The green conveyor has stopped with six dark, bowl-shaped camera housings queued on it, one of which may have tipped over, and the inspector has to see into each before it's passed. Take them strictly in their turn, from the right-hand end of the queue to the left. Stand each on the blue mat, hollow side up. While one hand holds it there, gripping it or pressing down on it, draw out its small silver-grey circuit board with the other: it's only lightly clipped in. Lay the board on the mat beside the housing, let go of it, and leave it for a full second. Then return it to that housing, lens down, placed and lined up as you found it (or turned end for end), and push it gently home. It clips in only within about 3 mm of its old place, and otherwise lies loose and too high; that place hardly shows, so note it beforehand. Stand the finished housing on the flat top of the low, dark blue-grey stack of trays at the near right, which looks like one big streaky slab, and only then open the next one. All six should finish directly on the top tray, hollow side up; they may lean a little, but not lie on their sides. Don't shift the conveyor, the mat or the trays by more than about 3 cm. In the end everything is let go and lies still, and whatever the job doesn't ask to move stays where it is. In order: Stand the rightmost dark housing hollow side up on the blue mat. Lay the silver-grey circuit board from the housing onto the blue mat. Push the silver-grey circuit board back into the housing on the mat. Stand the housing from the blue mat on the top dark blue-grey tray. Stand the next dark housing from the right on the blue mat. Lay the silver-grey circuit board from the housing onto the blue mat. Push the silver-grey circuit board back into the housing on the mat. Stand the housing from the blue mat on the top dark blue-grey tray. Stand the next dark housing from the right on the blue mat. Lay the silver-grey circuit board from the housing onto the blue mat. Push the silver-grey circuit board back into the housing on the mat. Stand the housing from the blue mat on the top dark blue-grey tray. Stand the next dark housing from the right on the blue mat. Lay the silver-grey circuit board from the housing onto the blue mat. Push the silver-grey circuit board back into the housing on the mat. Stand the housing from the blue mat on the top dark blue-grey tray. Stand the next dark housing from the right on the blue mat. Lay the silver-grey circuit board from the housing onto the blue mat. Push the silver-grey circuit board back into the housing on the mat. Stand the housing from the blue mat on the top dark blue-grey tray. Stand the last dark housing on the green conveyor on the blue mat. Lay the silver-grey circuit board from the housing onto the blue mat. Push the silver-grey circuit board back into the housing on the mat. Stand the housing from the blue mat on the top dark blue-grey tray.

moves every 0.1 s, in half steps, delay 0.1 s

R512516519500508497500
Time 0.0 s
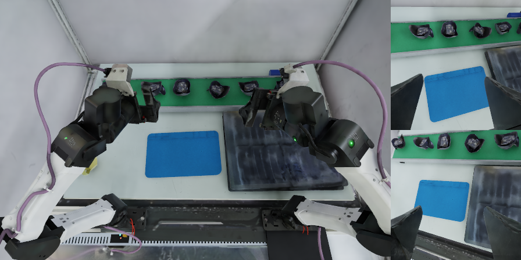C560 R539644350468544584593531519085 L462647360525534591596481481085

R523530540501518494500
R533544560504526492500
R538538574510530493500
R539530581514532492500
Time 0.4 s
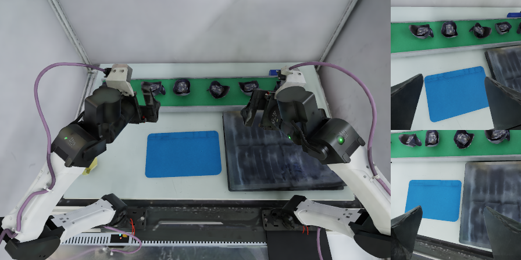C560 R542652354477549584596527510085 L462647360525534591596481481085

R529508565516526495500
R531506567516526495500
R535508569518528494500
R543520580517534492500
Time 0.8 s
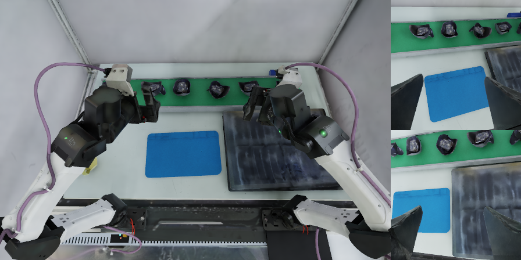C560 R547659362489549586597523500085 L462647360525534591596481481085

R537516569515530494500
R536514571517530492500
R540512573517532492500
R548520579518536491500
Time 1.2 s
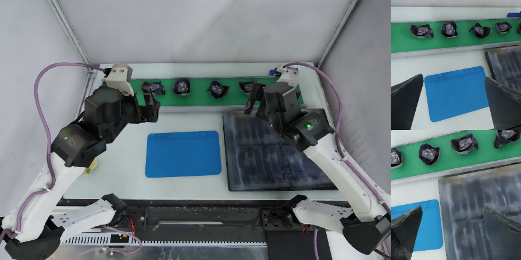C560 R551666371502548588598518488085 L462647360525534591596481481085

R542514569516532491500
R543516567516532491500
R543510570518532491500
R551520577517536490500
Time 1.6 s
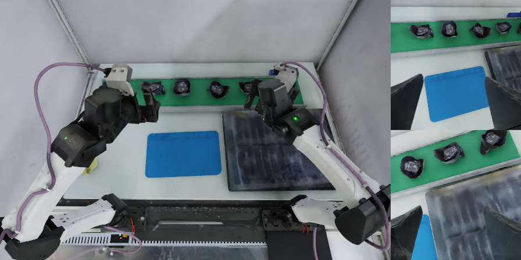C560 R556673380516546587596514475085 L462647360525534591596481481085

R544516565516532491500
R544516565516532491500
R547512565517534490500
R554520575519538488500
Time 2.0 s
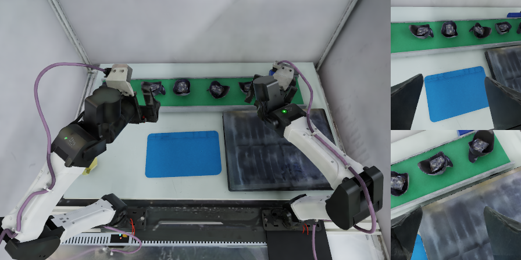C560 R561680389529544585593509463085 L462647360525534591596481481085

R547516562516532491500
R546516561516534491500
R549512561517534490500
R553518570519540488500
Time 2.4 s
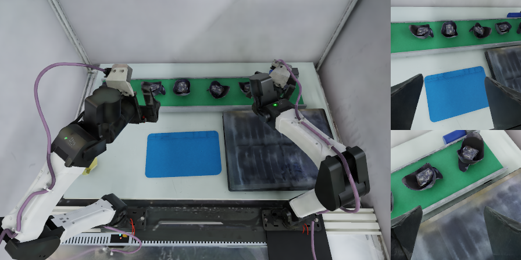C560 R566688398542541581588505452085 L462647360525534591596481481085

R547506562518534491500
R545494566521534492500
R544480572527536492500
R548482584528540491500
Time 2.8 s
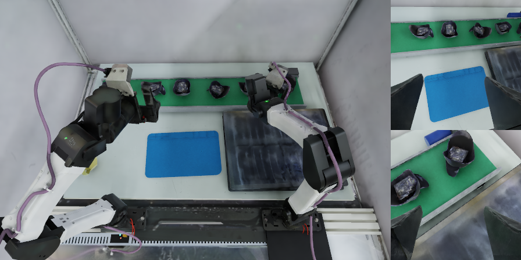C560 R572698405555539574581497442085 L462647360525534591596481481085

R543488567524536492500
R545496563521536492500
R546492561524536492500
R546490568527538492500
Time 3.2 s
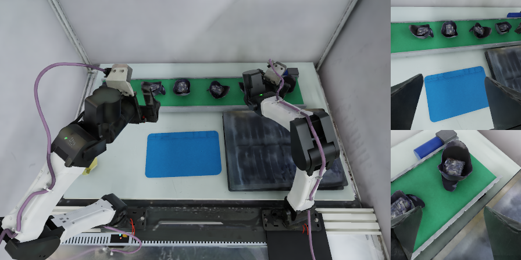C560 R578704416567533567572494431085 L462647360525534591596481481085

R546494561524536492500
R535484539521528494500
R530478530520524497500
R529472525520522497500
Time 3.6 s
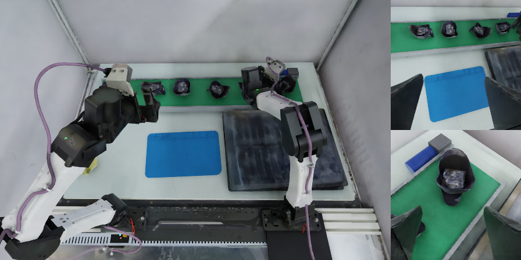C560 R582709422574529560565493424085 L462647360525534591596481481085

R531476527520520497500
R531484524518520497500
R527486519515518496500
R524480522516516498500
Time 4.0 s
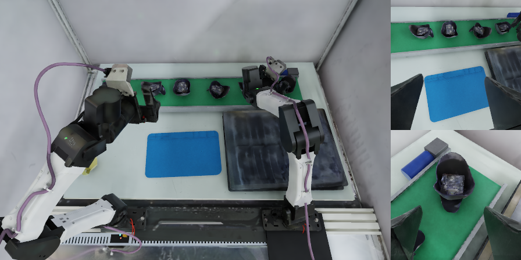C560 R585711425578527557561493421085 L462647360525534591596481481085

R523476520518516497500
R523476520518516497500
R523478520516516498500
R520474517516514498500
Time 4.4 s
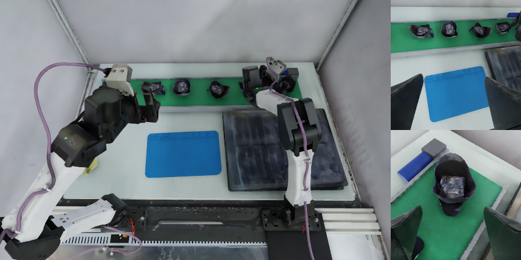C560 R586713426579526555559493419085 L462647360525535591596481481085

R517470512516512498500
R514468509514510499500
R513468508514510499500
R513470508513510498500
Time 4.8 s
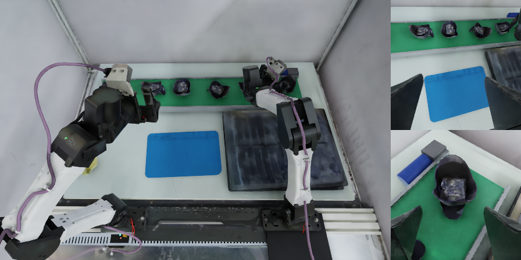C560 R586713427580525555558494419085 L462647360525535591596481481085

R513470508513510498500
R510472507512510499500
R508478507510506500500
R504490502506504501500
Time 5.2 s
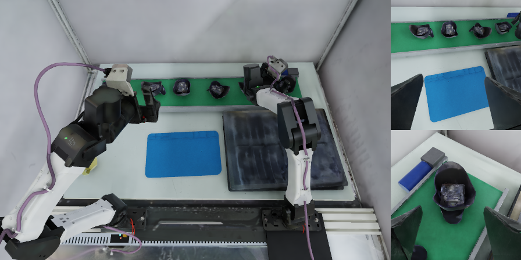C560 R588710428582522553555497417085 L462647360525535591596481481085

hold
R499504498
R499504498
R499504498
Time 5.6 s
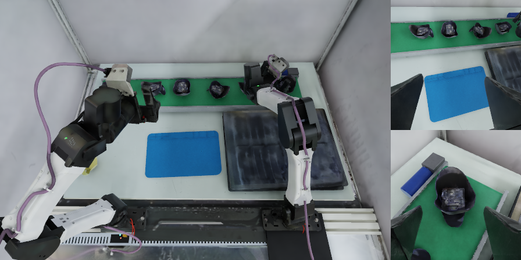C560 R588709428582521553554500416085 L462647360525535591596481481085

R499506498
R499504498
R499504498
R499504498
R499504498
R499504498
hold
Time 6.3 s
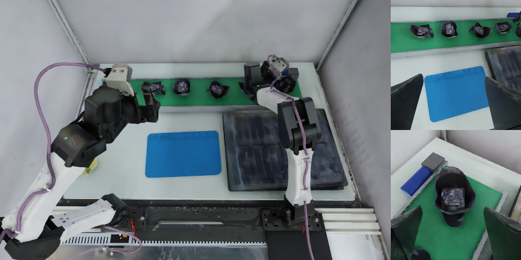C560 R588709428582521552554499416085 L462647360525535591596481481085

hold
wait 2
R508512507
R517522510500498503500
R525532514
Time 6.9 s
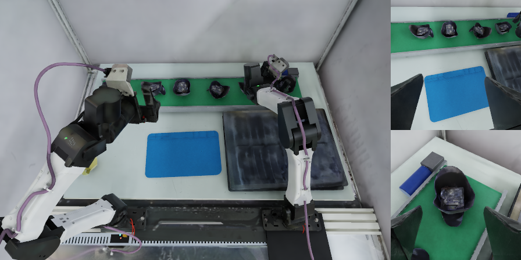C560 R589710428583522552554499416085 L462647360525535591596481481085

R529538518501498504500
R527542519504498505500
R523542520501496504500
R520542523502494503500
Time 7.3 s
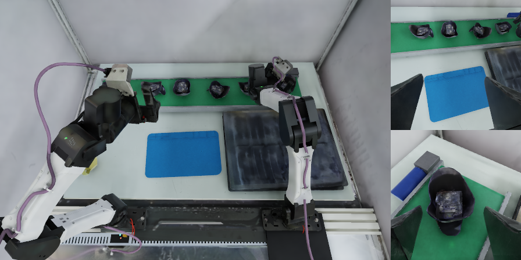C560 R594715430583523551552500415085 L462647360525535591596481481085

R521538524501494502500
R522536526501494502500
R524536525
R516522521
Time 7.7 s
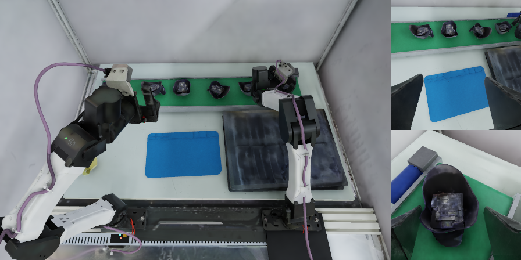C560 R597721432583525551552500415085 L462647360525535591596481481085

R506506518504494499500
R498492517504494499500
R494488515506494501500
R494490512504496499500
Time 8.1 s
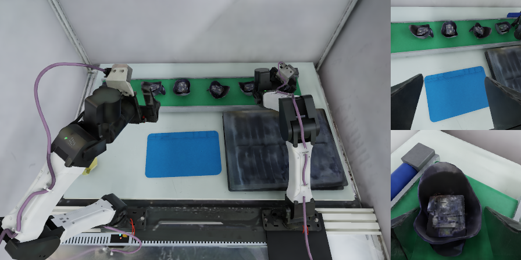C560 R599724433583525551552500415085 L462647360525535591596481481085

R494490512504496499500
R494490509504496499477
R496494508503496500477
R496498505500498500484
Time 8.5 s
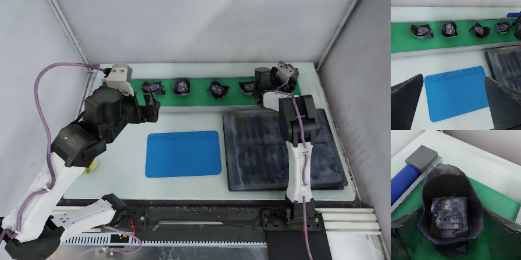C560 R599723434582524552553501416077 L462647360525535591596481481085

R497498502500498500487
R498500501500500500487
R500498500500500500487
R500472500500498500490
